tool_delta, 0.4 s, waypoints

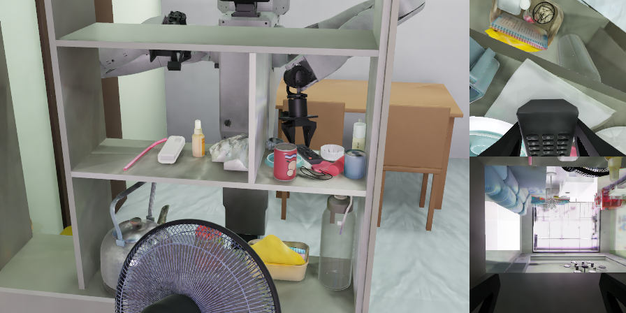R -218 406 1825, -12 38 -92, 99 0 -13, 89. L 199 639 1667, 7 97 -24, 96 0 29, 45. Camera 1066, 0 37 93, 100 0 0

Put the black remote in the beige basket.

L570613421491486478485
